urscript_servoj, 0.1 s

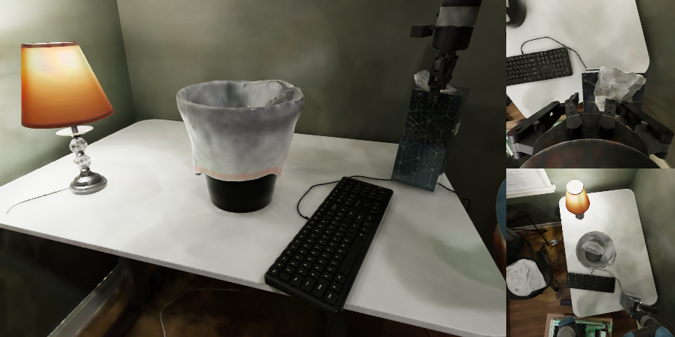R joints -248 -89 109 -111 -90 304, 299 -394 256, 0 -1 -100, -21 -98 1, 50. Camera 317 502 433, 44 -78 -44, -87 -49 0
servoj([-4.3350, -1.5533, 1.9081, -1.9329, -1.5729, 5.3036])
rq_move(105)

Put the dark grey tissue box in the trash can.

servoj([-4.3349, -1.5445, 1.9178, -1.9466, -1.5730, 5.3039])
rq_move(106)
